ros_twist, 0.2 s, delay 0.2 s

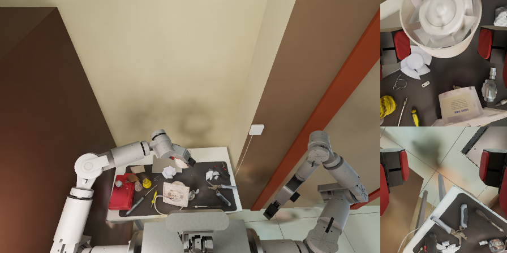R 252 -432 207, -6 5 -100, -61 79 8, 106. L 561 47 181, 30 -20 -93, -50 -86 2, 83. Camera -114 32 1259, 66 -3 -75, -3 -100 1

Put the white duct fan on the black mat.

right_twist: {linear: {x: 0.000, y: 0.000, z: 0.000}, angular: {x: 0.00, y: 0.00, z: 0.00}}
right_gripper: {position: 0.106}
left_twist: {linear: {x: 0.026, y: -0.032, z: -0.227}, angular: {x: 0.02, y: -0.04, z: -0.03}}
left_gripper: {position: 0.080}
